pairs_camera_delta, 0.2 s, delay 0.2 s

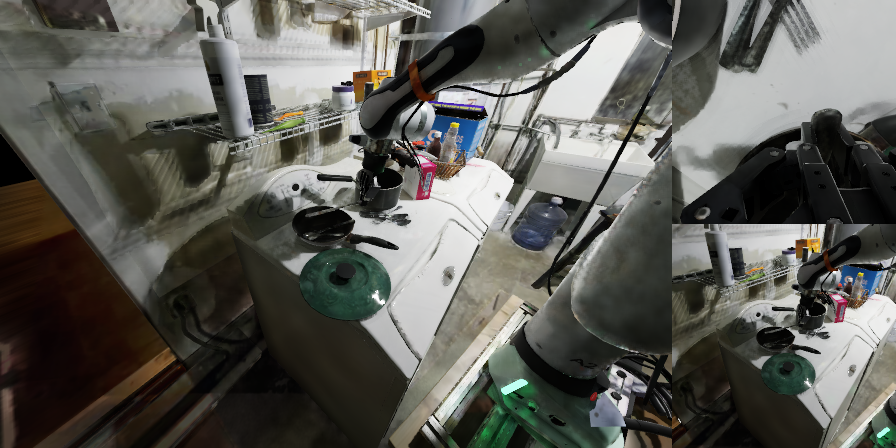R 90 -75 752, -17 82 54, 19 56 -80, 19. Camera 478, 2 -81 -58

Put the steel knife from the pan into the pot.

position x=+68 y=-82 z=-58 rotation rx=-1.4 ry=+23.5 rz=+8.5 grip=-19
